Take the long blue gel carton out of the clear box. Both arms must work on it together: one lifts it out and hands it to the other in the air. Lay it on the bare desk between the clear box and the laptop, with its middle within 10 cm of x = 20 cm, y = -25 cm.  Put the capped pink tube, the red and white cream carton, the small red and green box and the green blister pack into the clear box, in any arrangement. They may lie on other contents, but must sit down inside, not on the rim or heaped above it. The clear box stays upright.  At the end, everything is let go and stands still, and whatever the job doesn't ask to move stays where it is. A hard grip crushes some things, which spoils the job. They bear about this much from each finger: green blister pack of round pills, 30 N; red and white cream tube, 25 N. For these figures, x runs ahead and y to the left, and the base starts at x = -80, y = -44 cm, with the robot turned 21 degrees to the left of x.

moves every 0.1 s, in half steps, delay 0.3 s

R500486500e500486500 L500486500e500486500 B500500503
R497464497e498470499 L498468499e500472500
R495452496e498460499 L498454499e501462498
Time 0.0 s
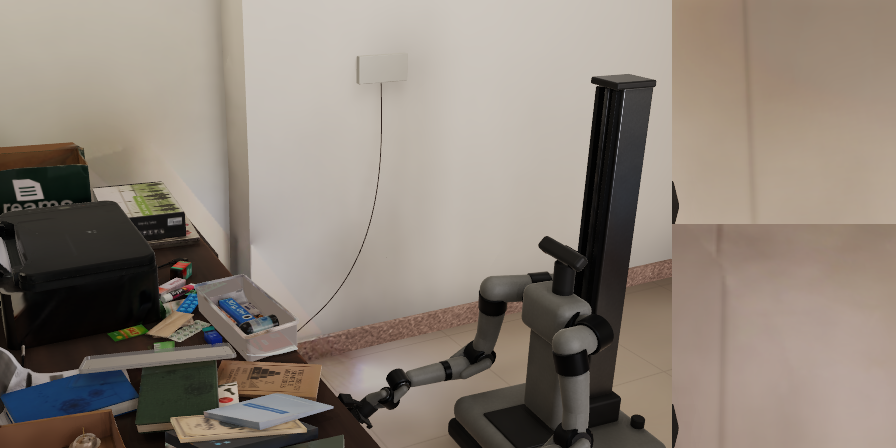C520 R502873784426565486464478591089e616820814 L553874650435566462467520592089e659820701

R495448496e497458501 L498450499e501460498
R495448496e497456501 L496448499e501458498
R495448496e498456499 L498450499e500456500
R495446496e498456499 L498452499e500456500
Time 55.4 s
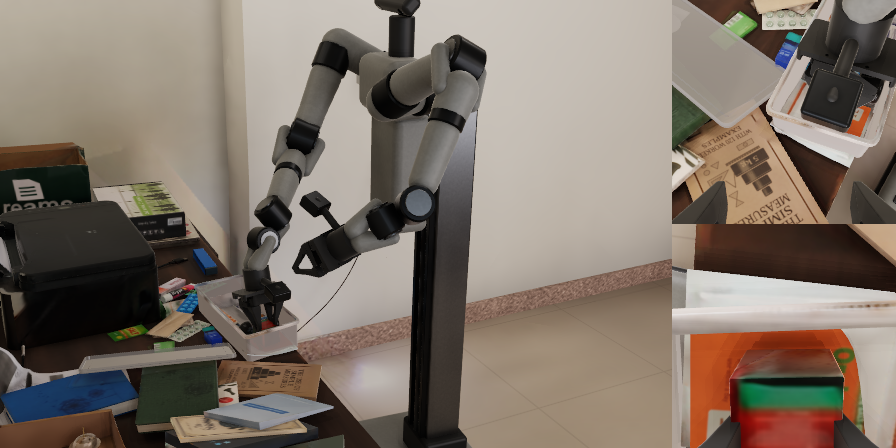C520 R463704629515596478416501446033e480619716 L484650595434558548559500581049e556559615

hold
hold
hold
R500480500
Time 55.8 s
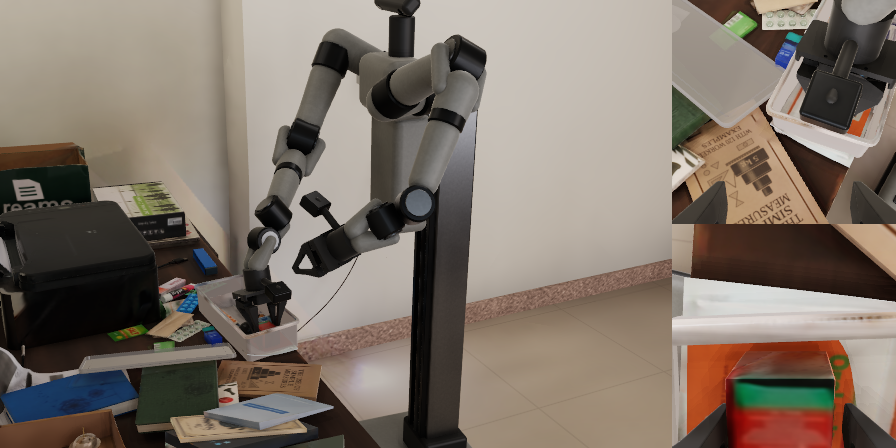C520 R463704628515596477416500446045e480619716 L484650595434558548559500581049e556559615

R500460500
R496430505
R488406511503502499500
R472428533500512500509
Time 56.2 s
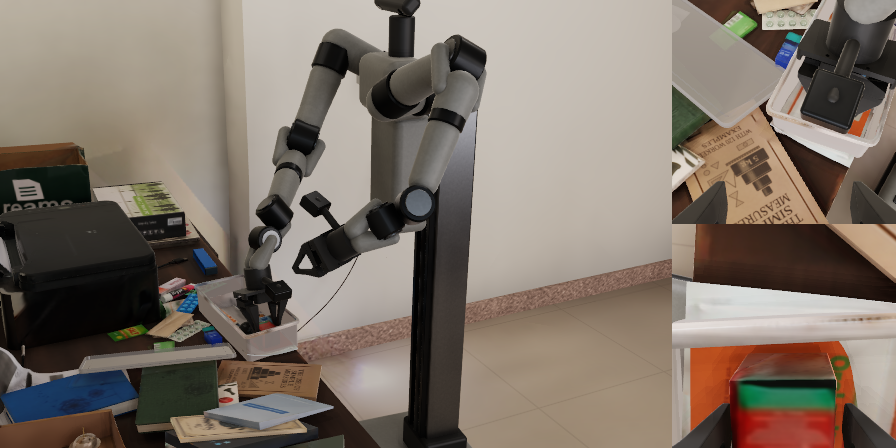C520 R464702628515596476415500447045e479619717 L484650595434558548559500581049e556559615

R458464553498520499509
R457494563503520499506
R450504565502522501500
R455496556497522501500
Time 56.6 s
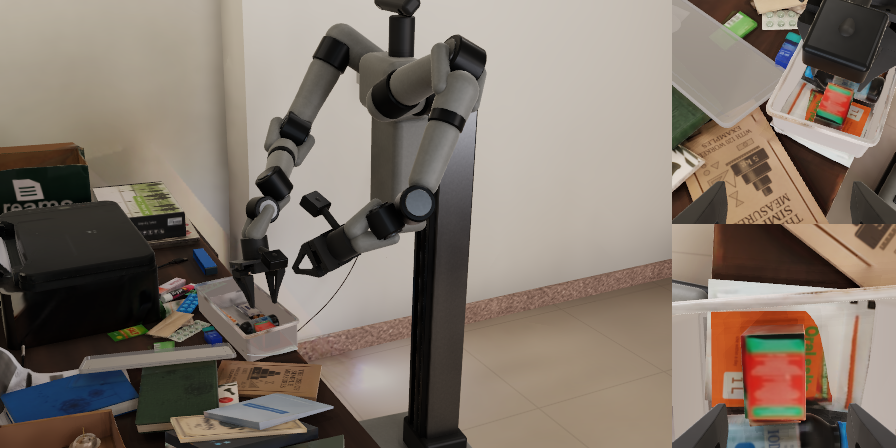C520 R461686629514595473413498450050e474617724 L484650595434558548559500581049e556559615

R453494558496524501500
R472502543501516498500
R470508549501516498500
R466498550496518499500
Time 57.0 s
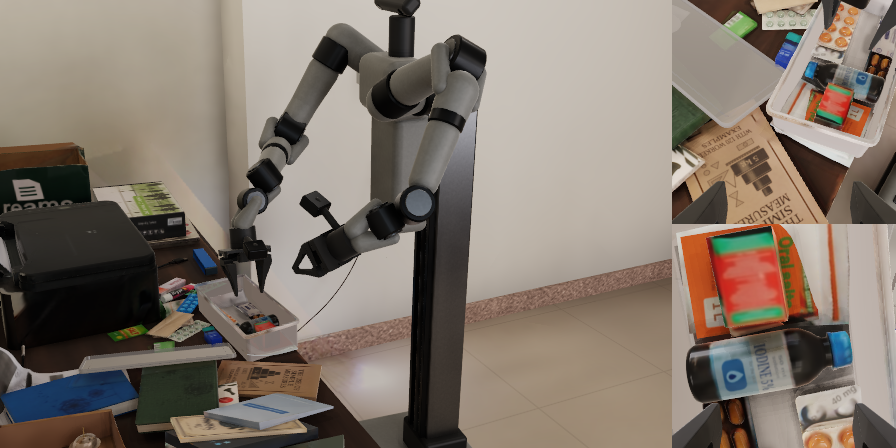C520 R452685641509595471407498464053e470619735 L484650595434558548559500581049e556559615

R453498562498524499500
R468506550503518499500
R474504544499516497500
R467496548496518499500
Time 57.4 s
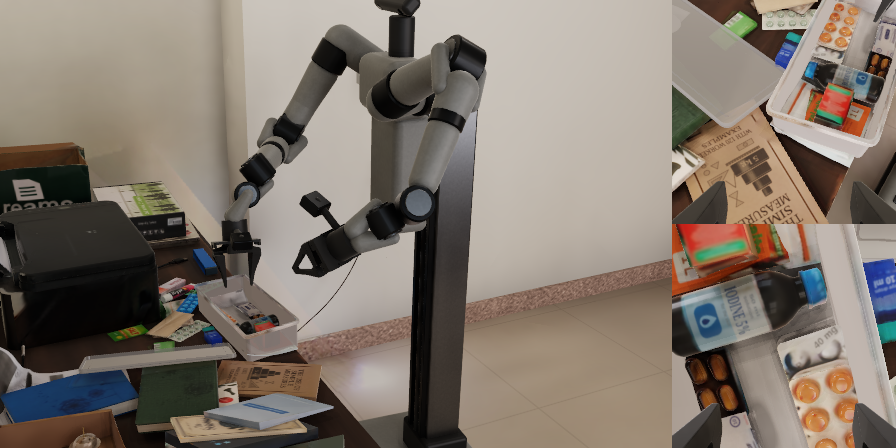C520 R445685650506595468403498476053e469622743 L484650595434558548559500581049e556559615

R453498562498524499500
R468506550500518500500
R475504542498516499500
R469498546496518499500
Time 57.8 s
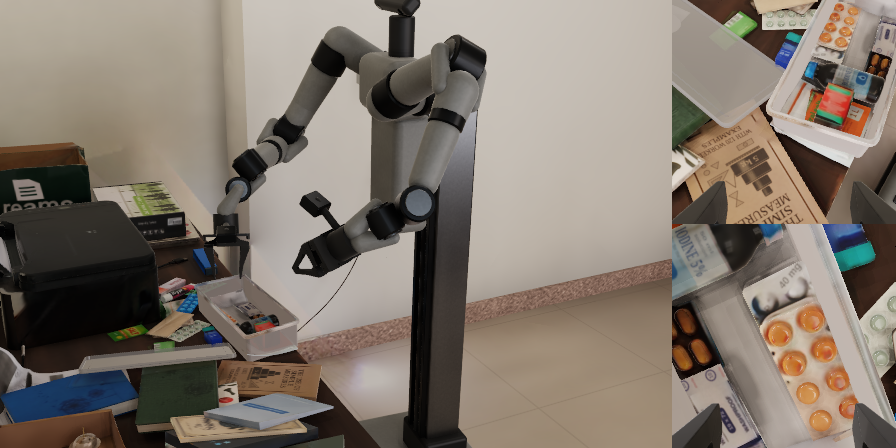C520 R439685658503594466401498486053e469624750 L484650595434558548559500581049e556559615

R456498561498524499500
R468504548501516498500
R479504543499514497500
R471498547496518499500
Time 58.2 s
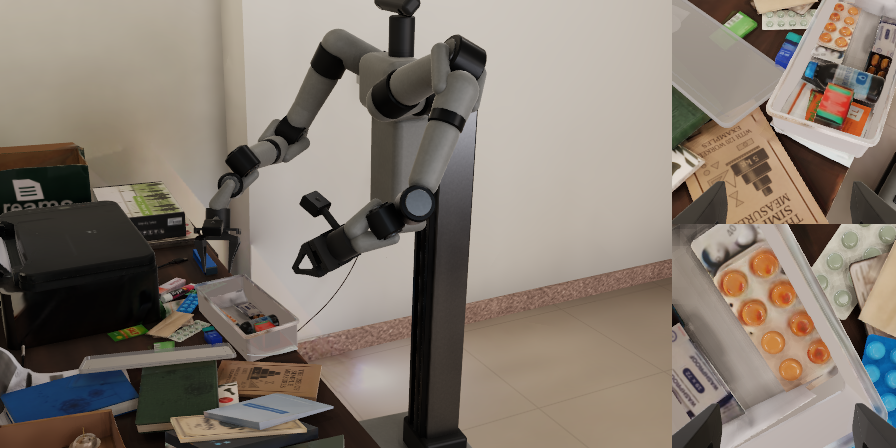C520 R430685669497593464400497501053e471626758 L484650595434558548559500581049e556559615

R456498561498524499500
R471504547501518498500
R477502541499516497500
R470498545496518499500
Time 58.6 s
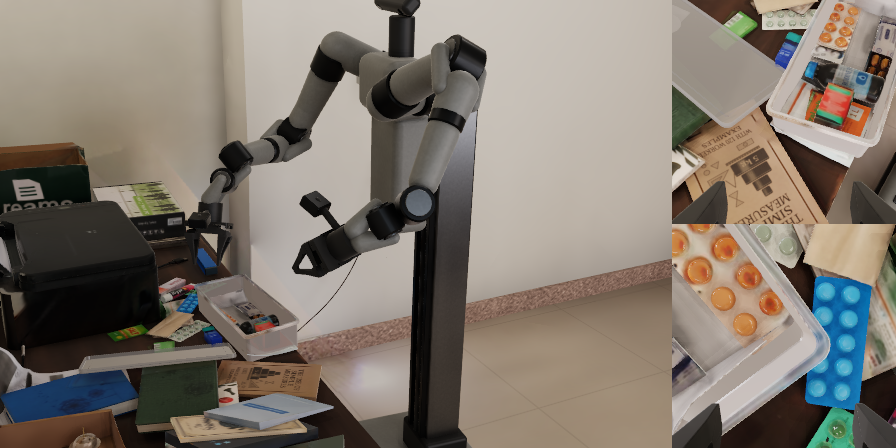C520 R423684679493593463401498514053e472628764 L484650595434558548559500581049e556559615

R456498561498524499500
R472502545501516498500
R481502536499512497500
R477500535496514499500
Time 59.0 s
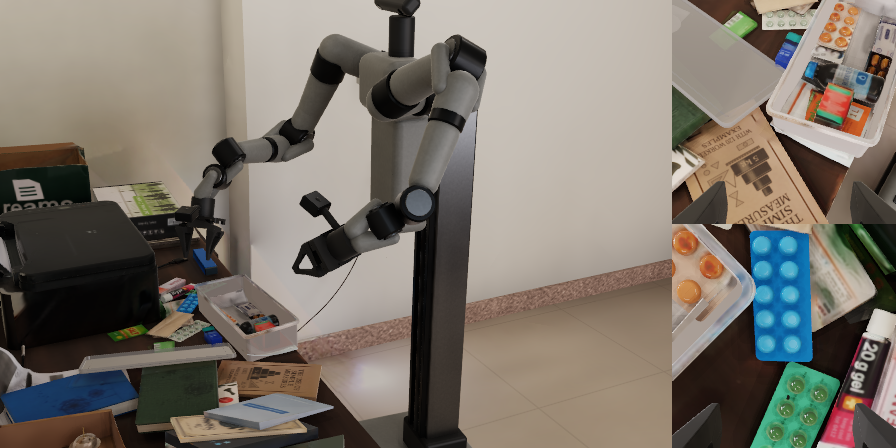C520 R417684687489592463403499525053e474629768 L484650595434558548559500581049e556559615

R471498541497516501500
R479500535498514499500
R485500525499510497500
R490500516499506497500
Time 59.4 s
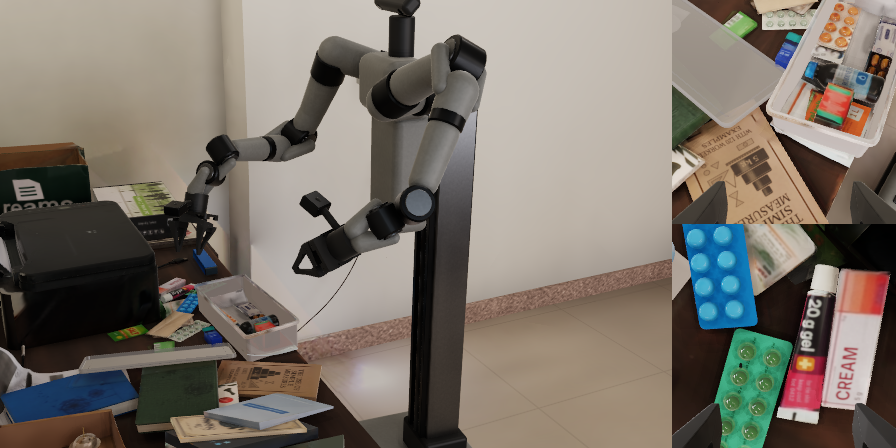C520 R411684696485592463407499536053e475631771 L484650595434558548559500581049e556559615

R491498514498506499500
R491500514500506500500
R492502516501506498500
R493500514501506498500
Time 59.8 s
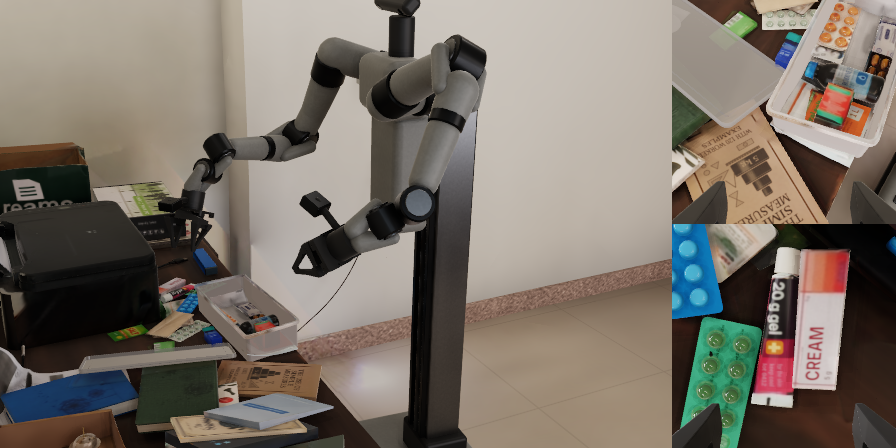C520 R407684701482591463410500543053e476631772 L484650595434558548559500581049e556559615

R491500514498506499500
R493502514499506497500
R497502509
R499500504
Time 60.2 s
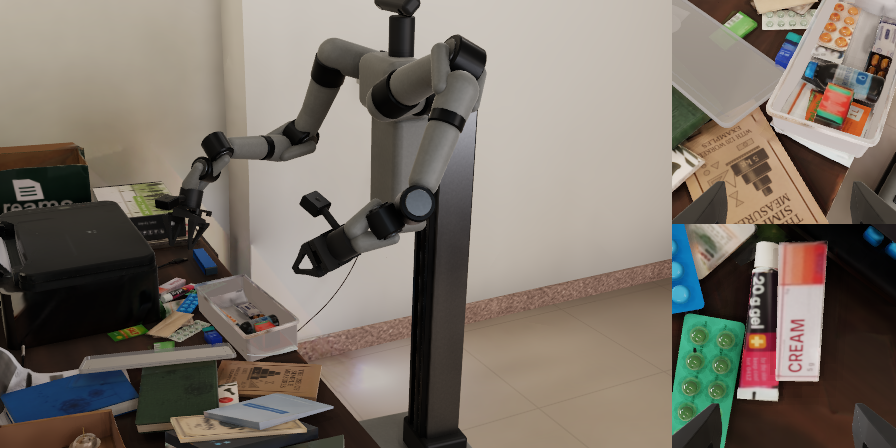C520 R405684704481591464411499546053e477632773 L484650595434558548559500581049e556559615

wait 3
R497520497
R494540494
R492558487499502502500
R492564480
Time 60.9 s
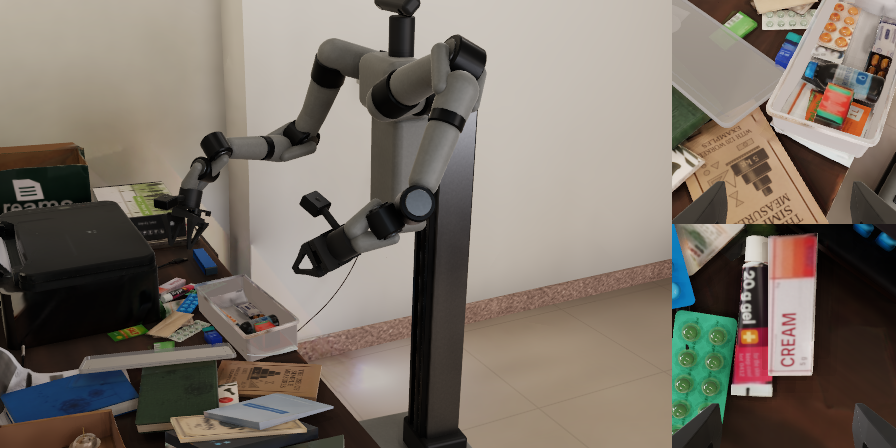C520 R404685705481591464412501548053e477632772 L484650595434558548559500581049e556559615

R495558484
R496550486
R492548487
R495540490
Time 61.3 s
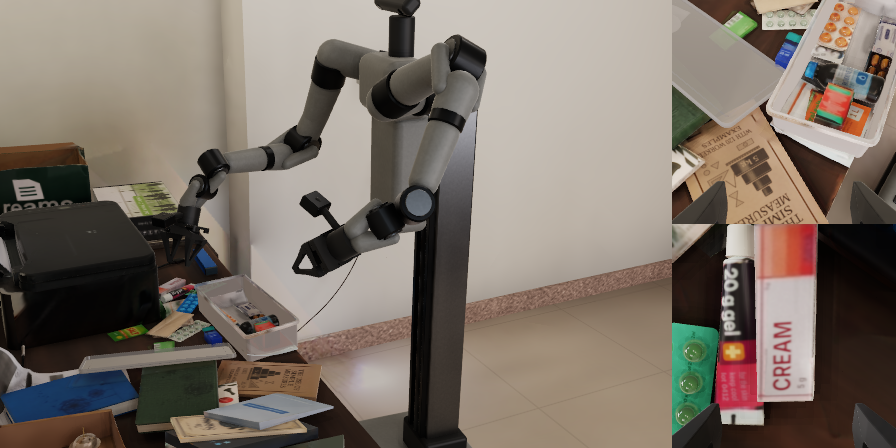C520 R403697704481592464413501549053e478635768 L484650595434558548559500581049e556559615

R499530491
R496510494499502502495
R495500496499502502495
R497496497500500500492
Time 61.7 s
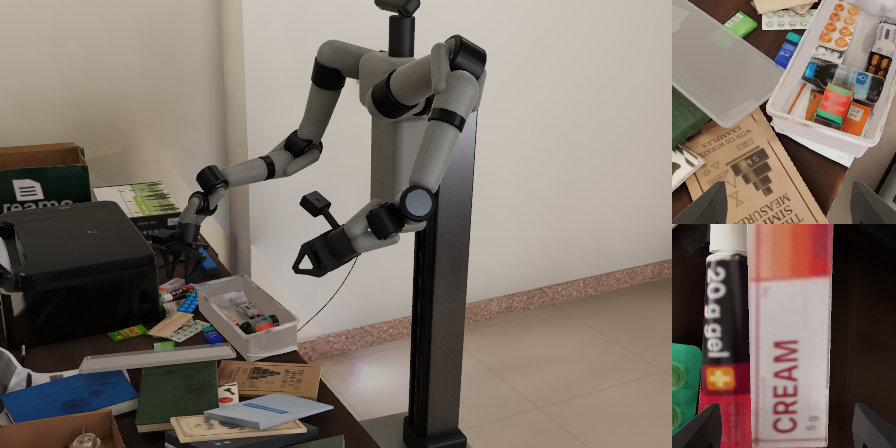C520 R402705702481592464413501549053e479636764 L484650595434558548559500581049e556559615

R499498497500500500492
R501498498500500500492
R501498498500498500492
R499496497499498502492
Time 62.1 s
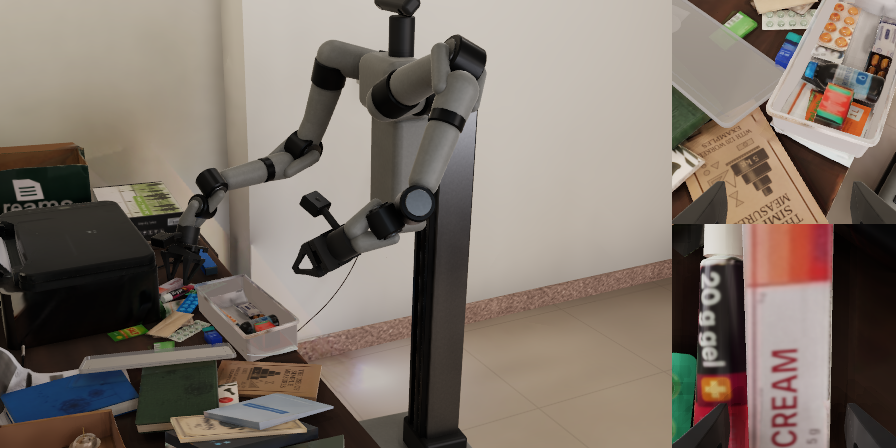C520 R402707702481591464413501550045e479637763 L484650595434558548559500581049e556559615

R498496499499500502492
R500498500500500500492
R499498497500500500492
R500498500500500500495
